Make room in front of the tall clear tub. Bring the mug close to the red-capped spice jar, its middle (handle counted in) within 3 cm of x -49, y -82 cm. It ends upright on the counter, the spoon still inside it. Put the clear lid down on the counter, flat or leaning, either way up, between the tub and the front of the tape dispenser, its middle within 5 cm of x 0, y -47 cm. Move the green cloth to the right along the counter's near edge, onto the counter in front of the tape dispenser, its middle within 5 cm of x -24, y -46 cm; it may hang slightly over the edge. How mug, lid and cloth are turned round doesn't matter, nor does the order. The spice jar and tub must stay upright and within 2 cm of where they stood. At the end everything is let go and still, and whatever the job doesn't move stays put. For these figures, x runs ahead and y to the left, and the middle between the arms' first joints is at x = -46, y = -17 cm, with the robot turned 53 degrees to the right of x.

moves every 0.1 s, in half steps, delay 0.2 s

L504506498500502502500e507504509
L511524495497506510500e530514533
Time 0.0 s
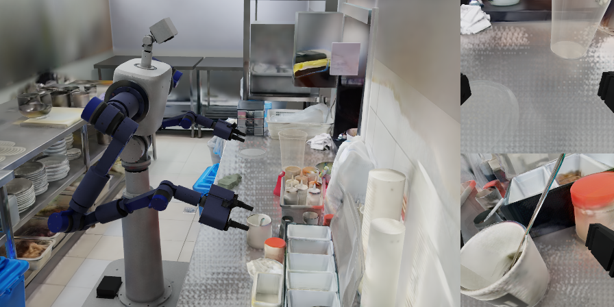C520 R515678588593534490479531407082e367688604 L519679801593536488488499401082e367674819

L521542492498512518500e557524562
L528552495501516524500e582526585
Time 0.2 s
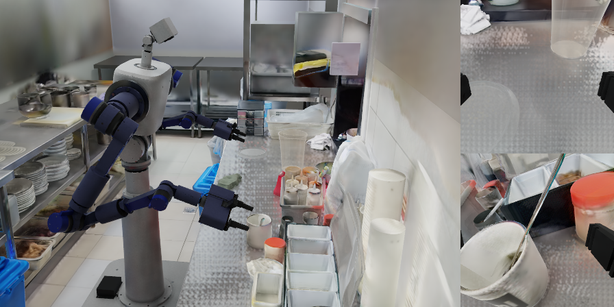C520 R515678588593534490479531407082e367688604 L520680801592538487487500401082e369675821

L529556503503518530500e600520599
L526554515508516533500e609510604
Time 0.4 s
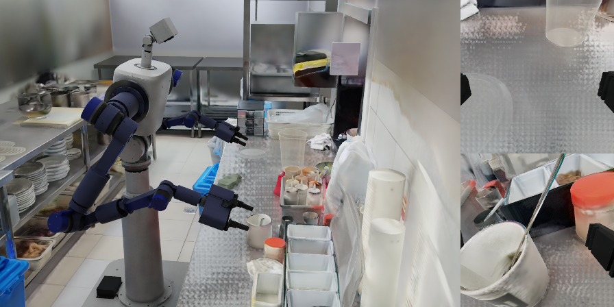C520 R515678588593534490479531407082e367688604 L522685799587546483481498402082e376677829

L520544530512514533500e606496599
L513532541513512529500e592486586
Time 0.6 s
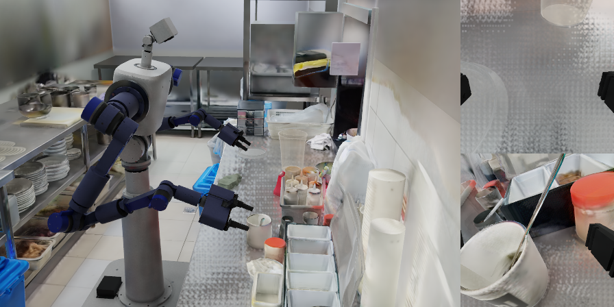C520 R515678588593534490479531407082e367688604 L525694801577560478474498404082e390679843

L509520539513508523500e570482564
L505508526508504513500e543488537
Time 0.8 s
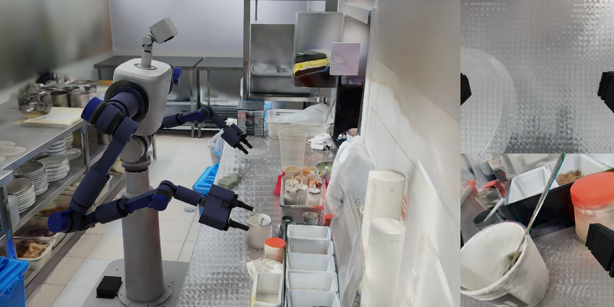C520 R515678588593534490479531407082e367688604 L526697804570567477470499405082e398679850

L503500510e514494513
hold
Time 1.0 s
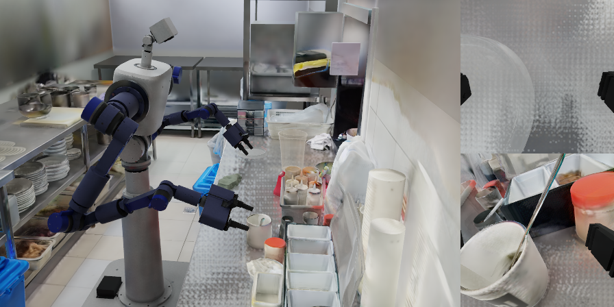C520 R515678588593534490479531407082e367688604 L526699807565573479468501405082e404677856

hold
hold
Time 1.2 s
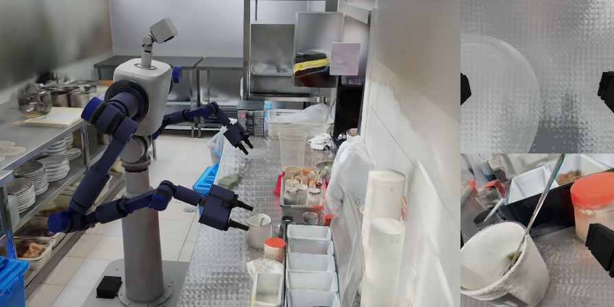C520 R515678588593534490479531407082e367688604 L526699808564574479467502406082e406676857

hold
hold
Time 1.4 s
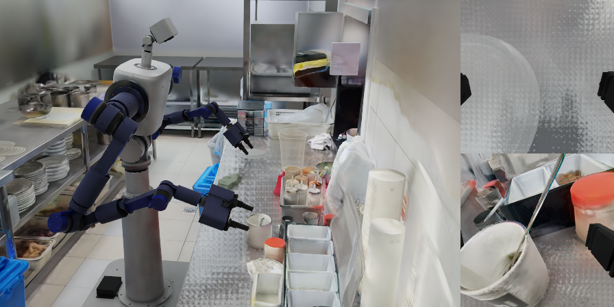C520 R515678588593534490479531407082e367688604 L526699808564574479467502406082e406676857

hold
L500508500500500500460
L500514500500500500460
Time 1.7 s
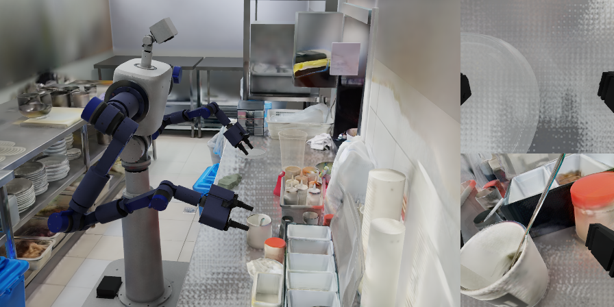C520 R515678588593534490479531407082e367688604 L526699808563574479467501406082e406676857

L500516500498500500468
L500518500498500500485
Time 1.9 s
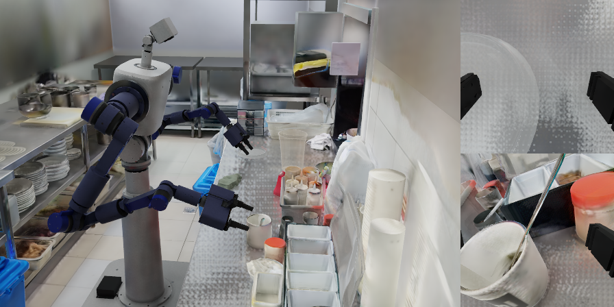C520 R515678588593534490479531407082e367688604 L526700808563574479467501406051e405676857

L500518500500498500493
L500516498
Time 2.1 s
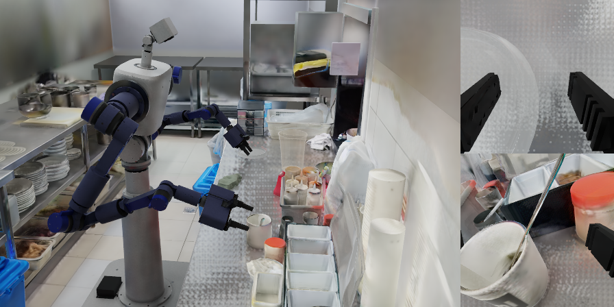C520 R515678588593534490479531407082e367688604 L526702808563574478467501406041e404676857

L498516498
L498518500
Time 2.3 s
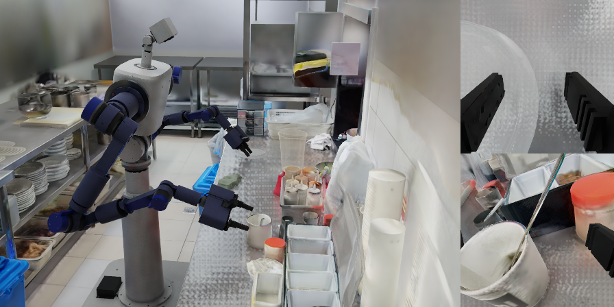C520 R515678588593534490479531407082e367688604 L526704808564574479468500405038e403677856

L500518500
L500516500
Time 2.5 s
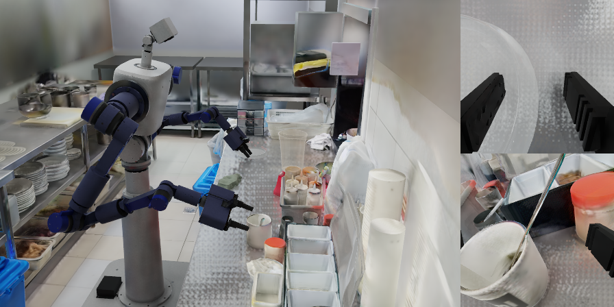C520 R515678588593534490479531407082e367688604 L526706808564574479468500405037e402677855

L500510500
L498510500
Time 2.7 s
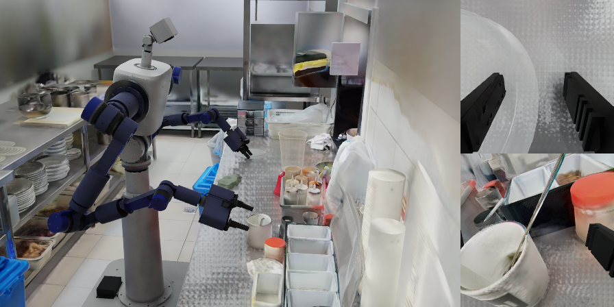C520 R515678588593534490479531407082e367688604 L527706808565573479468501405037e402677855

L500500500
L500500500500500500500
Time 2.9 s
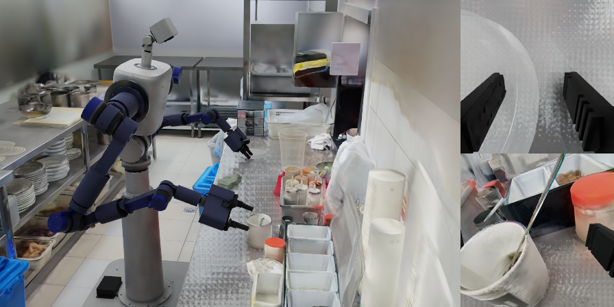C520 R515678588593534490479531407082e367688604 L527706808565573479468502405037e402677855

L498502500
hold
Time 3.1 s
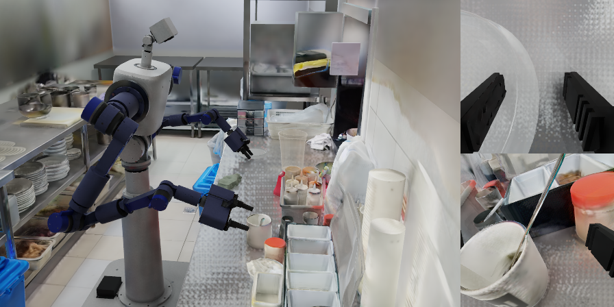C520 R515678588593534490479531407082e367688604 L528706808565573479468502405037e402677855

L498500500
hold
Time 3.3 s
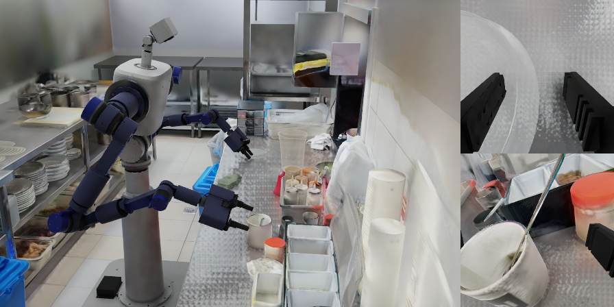C520 R515678588593534490479531407082e367688604 L528706808565573479467502405037e402677855

L498500500500500502463
L498498500500500500463
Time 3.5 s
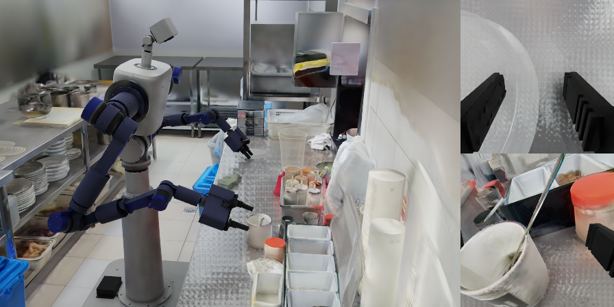C520 R515678588593534490479531407082e367688604 L527706808565573479467502405037e402677855

L500500500500500500477
L498502500500500502494
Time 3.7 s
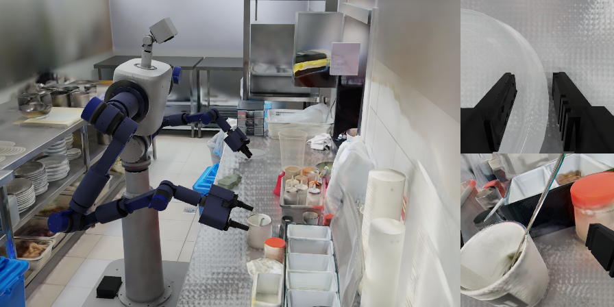C520 R515678588593534490479531407082e367688604 L527706808565573479467502405015e402677855

L500500500500500500494
L500500500500498500494
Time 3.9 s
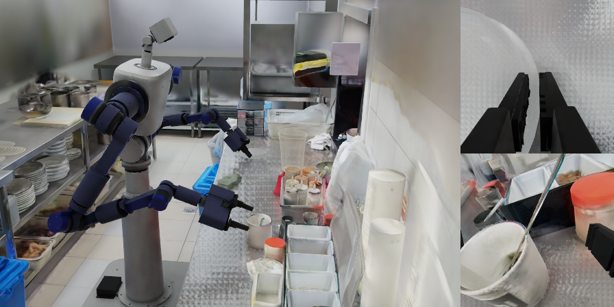C520 R515678588593534490479531407082e367688604 L527706808565573479467502406006e402677855

hold
hold
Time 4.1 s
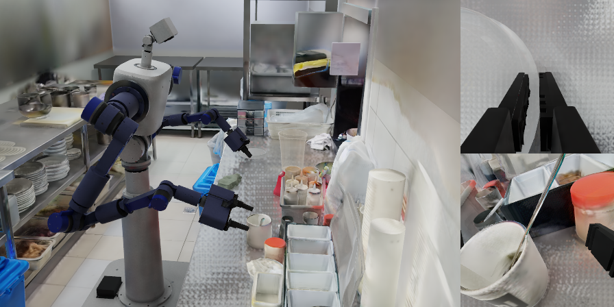C520 R515678588593534490479531407082e367688604 L527706808565573479468502405006e402677855

hold
L493480489
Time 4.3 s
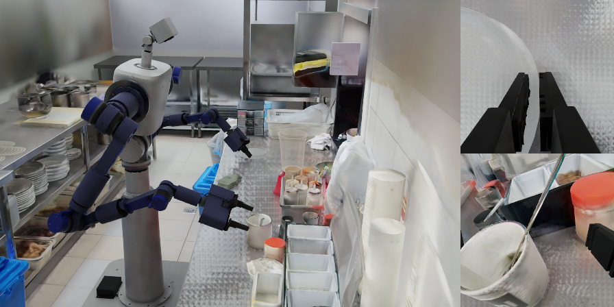C520 R515678588593534490479531407082e367688604 L527706808565573479468502405006e402677855

L487460475
L477452454
L469450439
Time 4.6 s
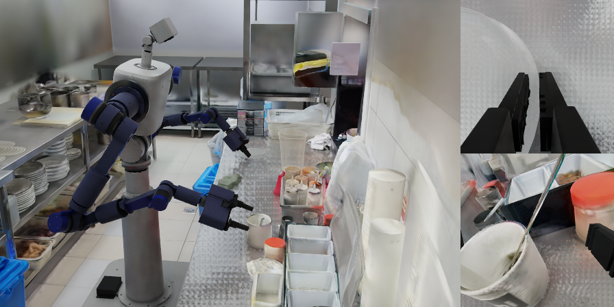C520 R515678588593534490479531407082e367688604 L525704806564574479468501405006e402677854

L464450434
L464450432
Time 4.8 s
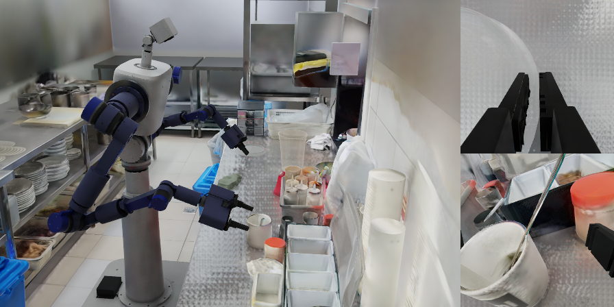C520 R515678588593534490479531407082e367688604 L522699800564574479468501405006e404679852

L466450431
L466450435
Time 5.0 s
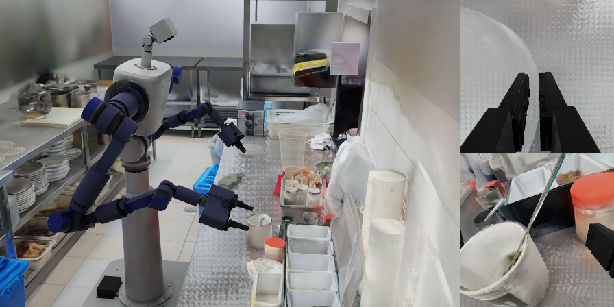C520 R515678588593534490479531407082e367688604 L518694793564574479468501405006e406682847

L482472464
L499492492
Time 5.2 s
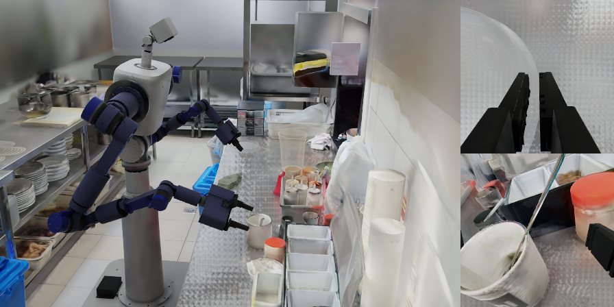C520 R515678588593534490479531407082e367688604 L513688784564574479468501405006e409685842

hold
hold
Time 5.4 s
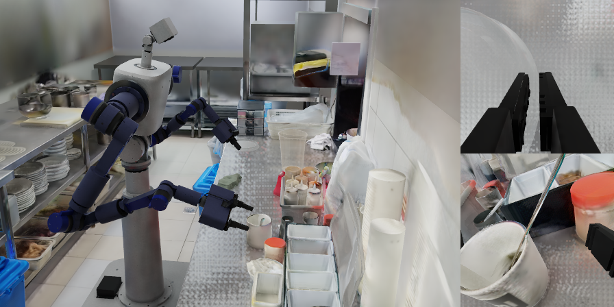C520 R515678588593534490479531407082e367688604 L512687783564574478467501406006e410685840

L508502479498502500495e512502499
L524512427492508501495e549508488
L539522369488516501495e592512477
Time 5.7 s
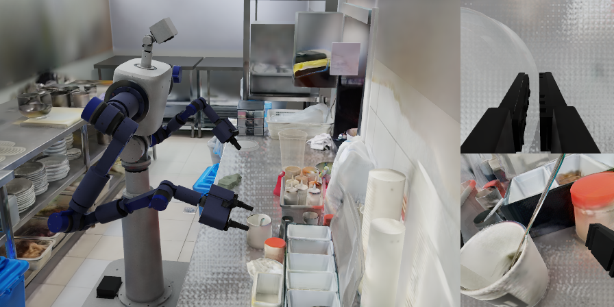C520 R515678588593534490479531407082e367688604 L513687782564574479468501405006e411686840

L549526327490520499495e629508467
L551530309496522498495e656496460
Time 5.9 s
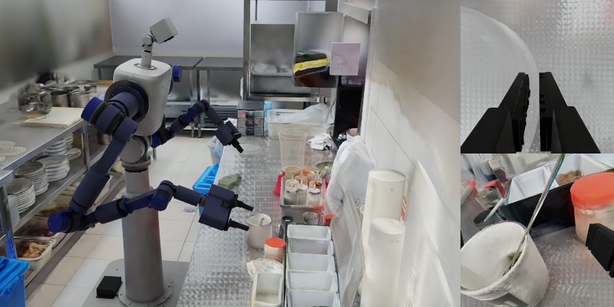C520 R515678588593534490479531407082e367688604 L516689772562574474464497407006e418687838

L548536317502520500495e666480455
L547538348506516497495e656466456
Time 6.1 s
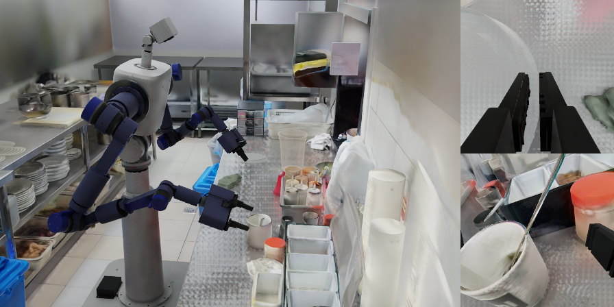C520 R515678588593534490479531407082e367688604 L521693752560573467457494410006e433687835

L547534386509512495495e635458462
L544528425509506495495e603458470
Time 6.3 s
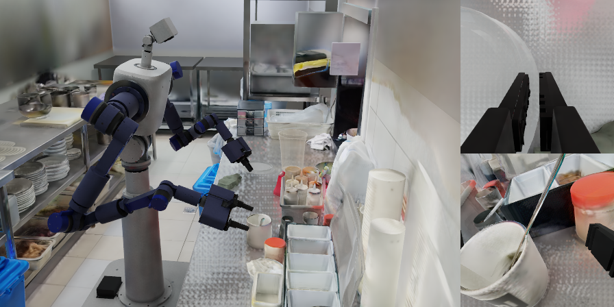C520 R515678588593534490479531407082e367688604 L527700730557574463450495414006e454683829

L530516460507502495495e562472481
L513504486e523488493
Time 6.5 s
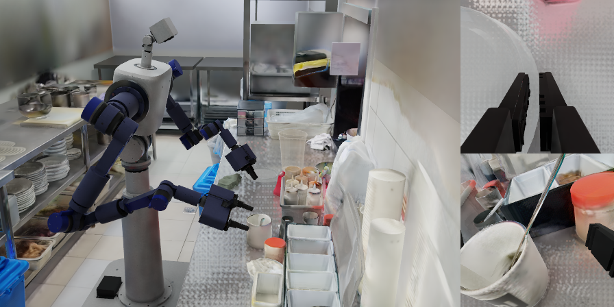C520 R515678588593534490479531407082e367688604 L531703721557574465448499415006e464680826

L504498496
L500496500
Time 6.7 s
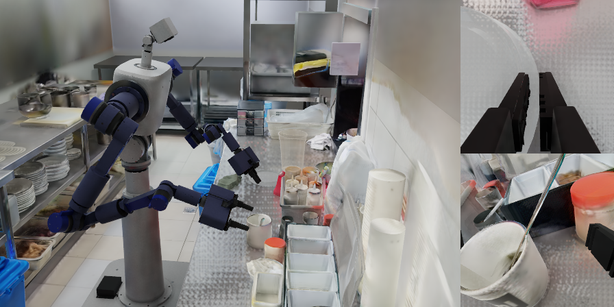C520 R515678588593534490479531407082e367688604 L533704720557574466448501415006e468678824

hold
hold
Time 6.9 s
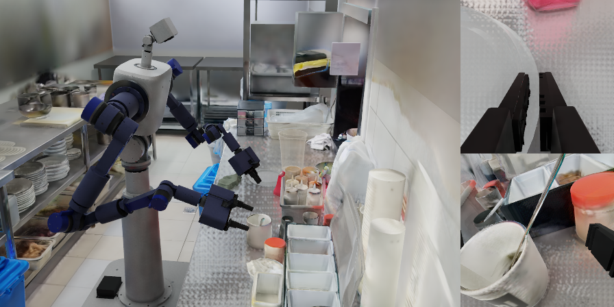C520 R515678588593534490479531407082e367688604 L533704719558574466448501415006e469678824

L500504498
L500510498
L500512500
L500510500498502500495
L500506500498502500531
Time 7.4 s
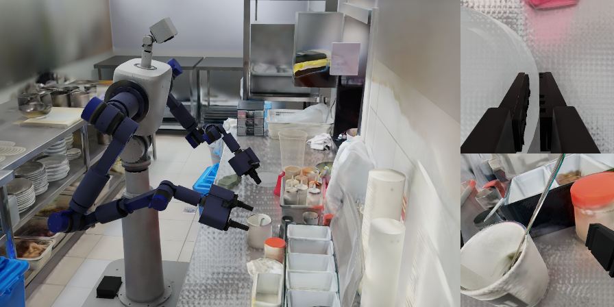C520 R515678588593534490479531407082e367688604 L533705719557574465447501415006e468678824

L500502502500500500531
L500500500500500500520
